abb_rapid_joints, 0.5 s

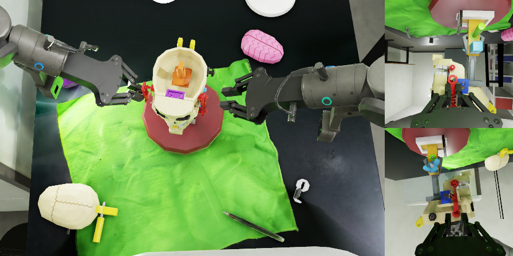R joints 92 61 -117 -113 -111 -8 -25, 372 -45 210, 15 82 -56, -97 22 6, 17. L joints -84 46 116 -73 116 18 64, 401 104 170, -21 -84 -50, 97 -23 -3, 8. Camera 105 19 891, 30 -1 -95, -3 -100 0
T_ROB_R: MoveAbsJ [92.1,61.4,-117.1,-112.5,-110.8,-8.4,-24.7], vmax, fine, tool0;
T_ROB_R: g_MoveTo 16.8;
T_ROB_L: MoveAbsJ [-83.5,46.2,115.7,-72.6,116.2,18.3,64.1], vmax, fine, tool0;
T_ROB_L: g_MoveTo 7.8;

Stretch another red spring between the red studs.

T_ROB_R: g_MoveTo 16.7;
T_ROB_L: MoveAbsJ [-85.2,45.4,118.4,-73.4,114.9,18.9,62.9], vmax, fine, tool0;
T_ROB_L: g_MoveTo 0.0;
